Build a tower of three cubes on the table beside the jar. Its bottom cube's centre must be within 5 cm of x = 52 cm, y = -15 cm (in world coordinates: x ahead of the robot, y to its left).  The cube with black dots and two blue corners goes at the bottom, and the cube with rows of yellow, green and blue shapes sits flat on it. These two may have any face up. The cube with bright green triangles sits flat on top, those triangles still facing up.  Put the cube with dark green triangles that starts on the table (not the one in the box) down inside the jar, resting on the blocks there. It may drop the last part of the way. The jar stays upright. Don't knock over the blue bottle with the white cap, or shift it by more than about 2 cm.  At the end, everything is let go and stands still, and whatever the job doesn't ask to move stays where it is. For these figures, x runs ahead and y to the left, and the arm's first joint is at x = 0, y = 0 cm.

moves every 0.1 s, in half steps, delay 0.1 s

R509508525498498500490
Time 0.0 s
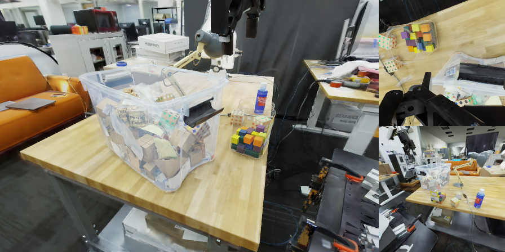C530 R525515352514596523435526429088e627427297

R515518551496494502490
R524526576494492503493
R528532594494490503500
R531534599494488503500
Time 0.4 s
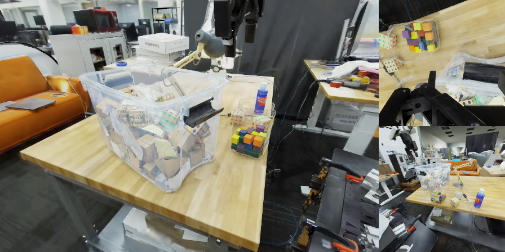C530 R527517357513597521436524428078e626427298

R522526574496488502500
R520526574496488502500
R520526576496488502500
R525528588496486502500
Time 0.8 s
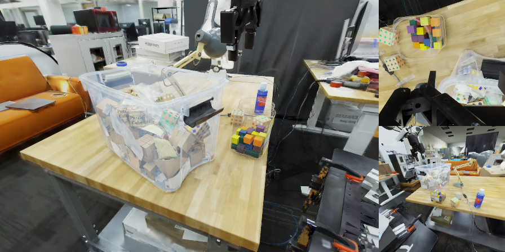C530 R531522369511598518438521425078e625427301

R522524574498488502500
R522526578498488502500
R523528580498488502500
R526530590496486502500
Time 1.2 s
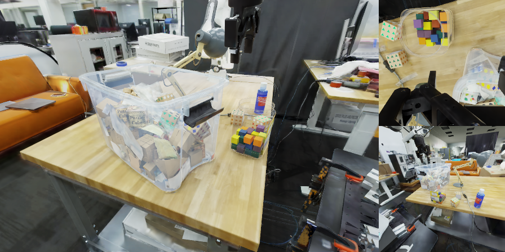C530 R534525379509598515441518422078e623426304

R522524574496488502500
R520524578496488502500
R519524581496488502500
R518524591496488504500
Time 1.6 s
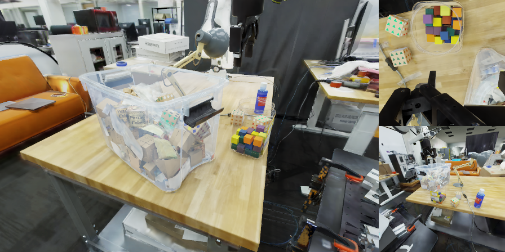C530 R539530390508599513444516419078e621426309

R512518577496490502500
R513520581494490503500
R511522583494488505500
R512526593492488505500
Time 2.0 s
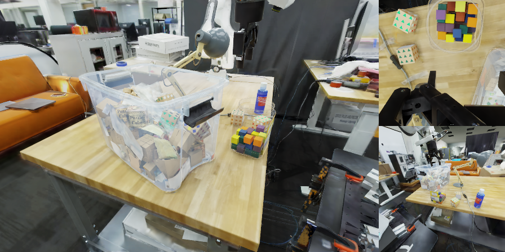C530 R543533400507599512447514416078e618427314

R508520576492490505500
R508522580492490505500
R507524584493490507500
R510526591493488507500
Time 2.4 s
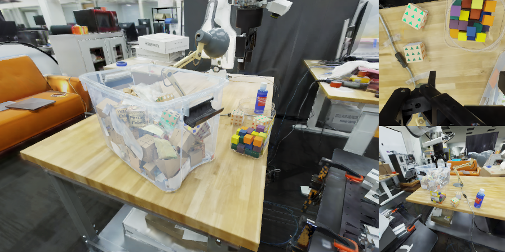C530 R546537411506599509451511414078e614428320

R508522578495490507500
R509526582495490507500
R509528584493490507500
R512532591493488507500
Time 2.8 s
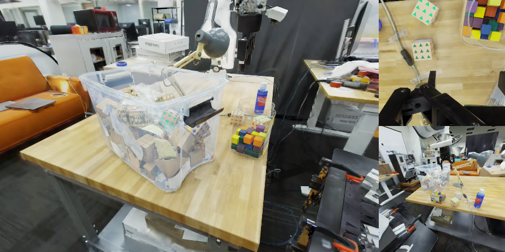C530 R549541421505600507454508412078e611430327

R508526578495490507500
R508536578492490505500
R506544576493488507500
R507554582493486507500
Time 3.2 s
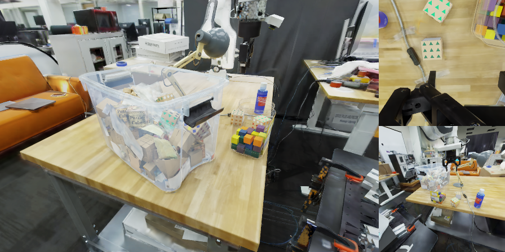C530 R553545431503600504458505410078e607433335

R503544570495490507500
R503556566496492504500
R500564560496494504500
R500574560497494506500
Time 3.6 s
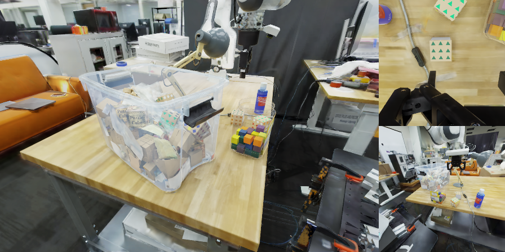C530 R555553439502600501461501408078e604438343

R499560552499496506500
R499568546501496506500
R498574538
R495586533
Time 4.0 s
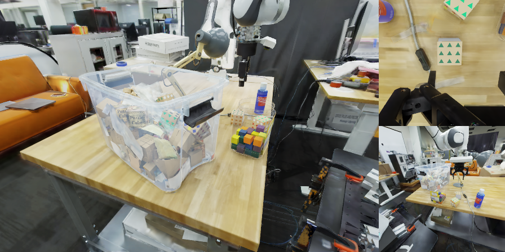C530 R556564444502600500462500407078e601443350

R495568527
R492568523
R492562521
R490558517
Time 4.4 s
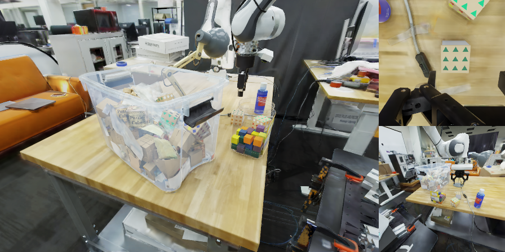C530 R557575446502600500463501407078e598447355

R490552515
R490544515
R492530515
R492524515
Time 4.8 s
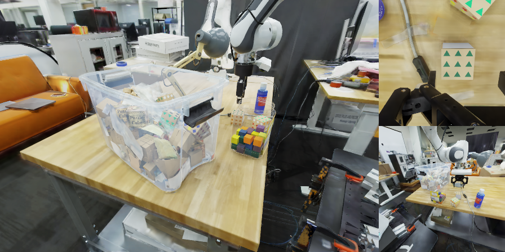C530 R557583446502600500463501407078e597451358

R492520515
R491518513
R491520513
R491520513
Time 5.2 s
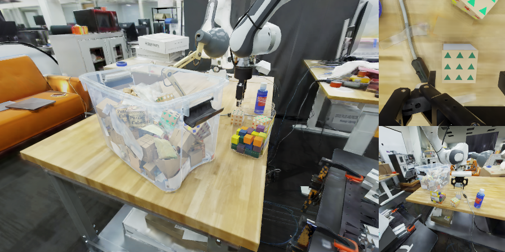C530 R557586447502600500463501407078e596452360

R491522513
R491516513
R491510513
R491504513
